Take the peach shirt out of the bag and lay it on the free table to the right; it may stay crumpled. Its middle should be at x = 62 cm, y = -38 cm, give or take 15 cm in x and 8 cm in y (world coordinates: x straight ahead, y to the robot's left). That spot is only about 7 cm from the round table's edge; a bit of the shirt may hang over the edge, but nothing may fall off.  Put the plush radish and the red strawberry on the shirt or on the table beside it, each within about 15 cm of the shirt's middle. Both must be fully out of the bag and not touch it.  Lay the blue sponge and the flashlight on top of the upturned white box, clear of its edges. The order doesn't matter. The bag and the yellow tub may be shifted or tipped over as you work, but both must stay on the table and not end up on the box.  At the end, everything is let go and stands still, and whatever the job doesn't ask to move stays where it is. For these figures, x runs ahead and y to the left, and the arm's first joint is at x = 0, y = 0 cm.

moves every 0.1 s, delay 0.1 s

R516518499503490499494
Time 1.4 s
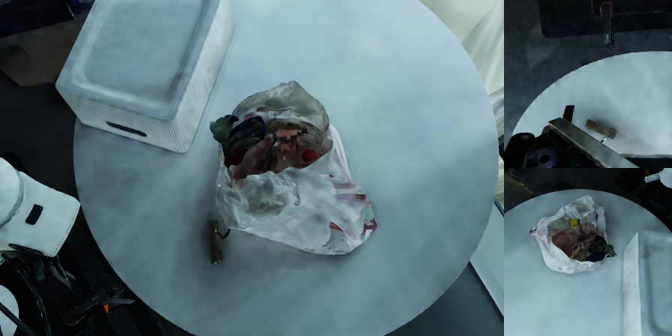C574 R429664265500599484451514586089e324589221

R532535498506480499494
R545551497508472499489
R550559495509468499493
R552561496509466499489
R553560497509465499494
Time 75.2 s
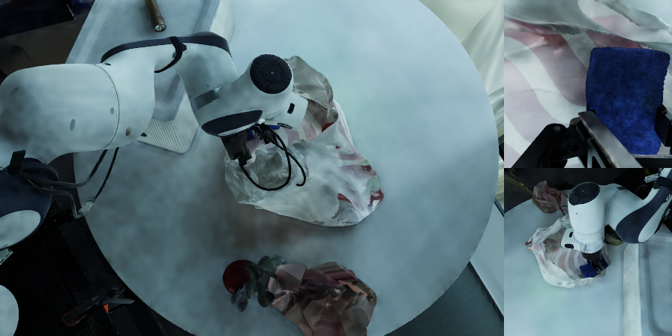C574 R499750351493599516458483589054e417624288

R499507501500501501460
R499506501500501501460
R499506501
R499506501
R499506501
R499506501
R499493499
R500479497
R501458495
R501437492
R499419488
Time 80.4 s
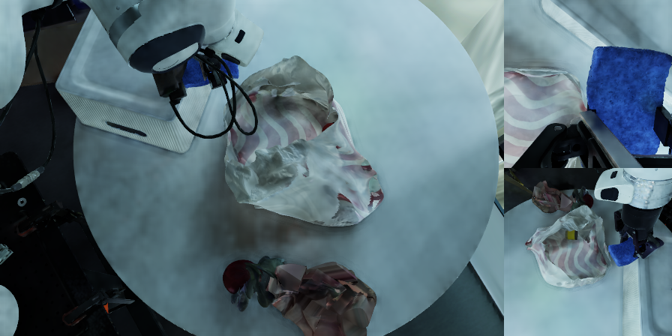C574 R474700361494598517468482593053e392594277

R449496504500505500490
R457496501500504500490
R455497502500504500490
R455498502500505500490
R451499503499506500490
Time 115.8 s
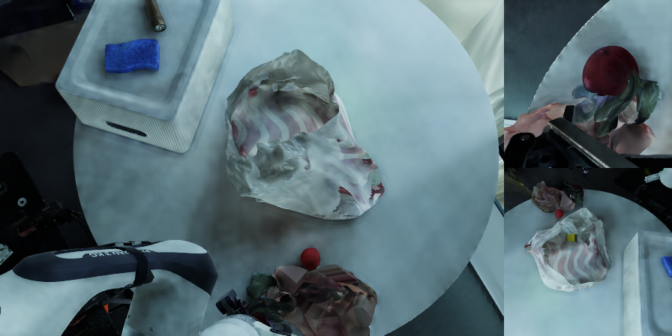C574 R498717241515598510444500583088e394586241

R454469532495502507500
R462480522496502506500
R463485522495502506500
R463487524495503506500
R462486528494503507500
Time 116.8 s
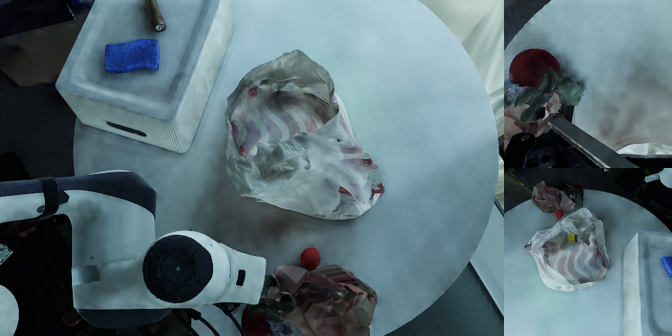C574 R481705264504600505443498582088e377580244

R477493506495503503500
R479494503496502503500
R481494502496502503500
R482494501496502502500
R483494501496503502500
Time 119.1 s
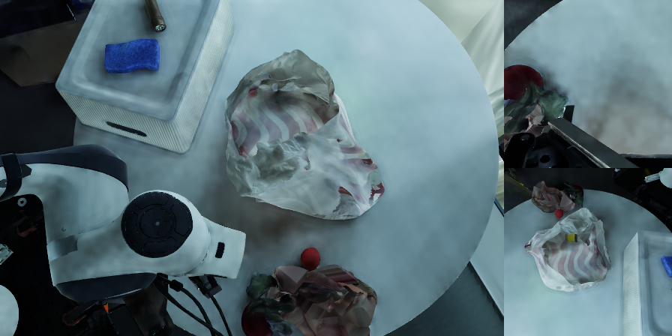C574 R472703268499600500445500584088e371579245

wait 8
R502500500
R502499500
hold
hold
hold
hold
hold
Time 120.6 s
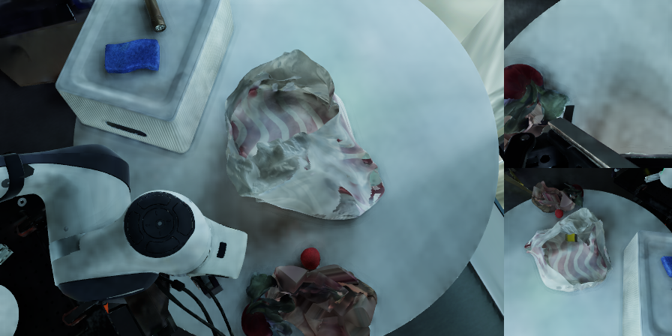C574 R473702268500600500445500584088e372579245

hold
hold
hold
hold
hold
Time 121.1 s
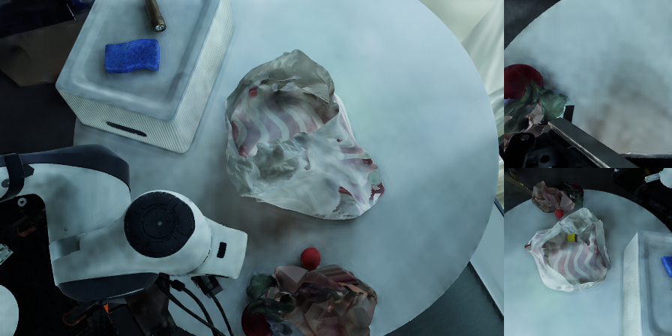C574 R473702268500600500445500584088e372579245

hold
hold
hold
hold
hold
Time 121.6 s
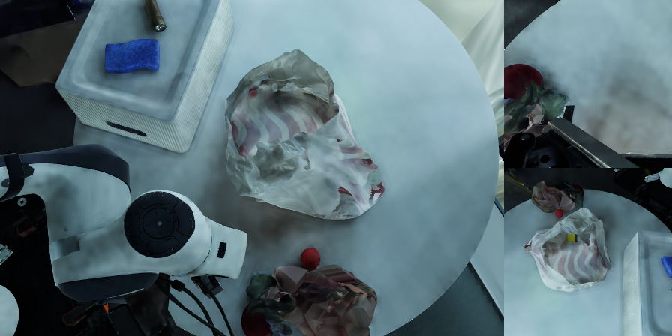C574 R473702268500600500445500583088e372579245

done
